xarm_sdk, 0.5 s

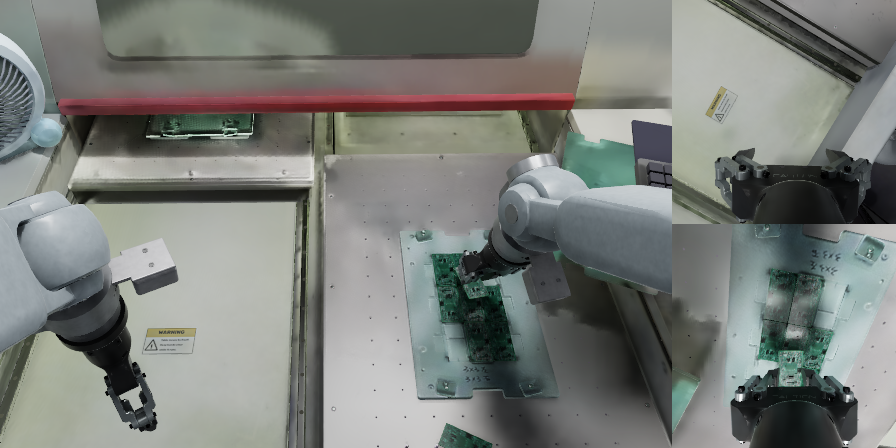R 637 -179 101, 33 7 -94, -20 98 0, 33. L 415 288 179, 0 0 -100, -87 -50 0, 100. Camera 115 50 857, 65 -1 -76, -2 -100 0
right.set_servo_cartesian([636.5, -179.4, 100.8, 179.8, 19.8, -168.7])
right.set_gripper_position(276)
left.set_servo_cartesian([415.2, 288.3, 178.9, 179.8, -0.1, -60.3])
left.set_gripper_position(842)

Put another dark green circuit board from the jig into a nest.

right.set_servo_cartesian([671.4, -215.7, 90.9, 180.0, 19.0, -180.2])
right.set_gripper_position(182)
left.set_servo_cartesian([415.2, 288.2, 178.7, 179.8, -0.1, -60.3])
left.set_gripper_position(847)
